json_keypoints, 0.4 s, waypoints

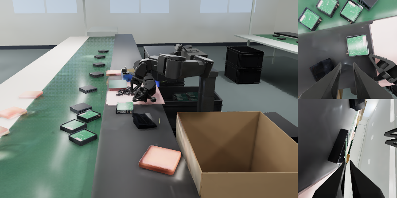R 403 105 55, 75 63 -21, 1 30 95, 11. L 416 217 159, 40 -7 -91, -18 -98 0, 31. Camera 475 1723 650, -10 -93 -34, -99 10 0
{"right": {"points": [313.5, 28.8, 80.2, 403.0, 99.9, 40.6, 403.3, 109.2, 69.8]}, "left": {"points": [368.2, 225.4, 268.6, 411.5, 192.0, 158.9, 420.6, 241.8, 159.0]}}

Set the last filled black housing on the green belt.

{"right": {"points": [284.5, 7.3, 136.0, 372.4, 78.6, 93.2, 373.8, 87.7, 121.9]}, "left": {"points": [360.8, 257.5, 277.0, 399.5, 221.0, 166.4, 413.6, 270.8, 167.0]}}
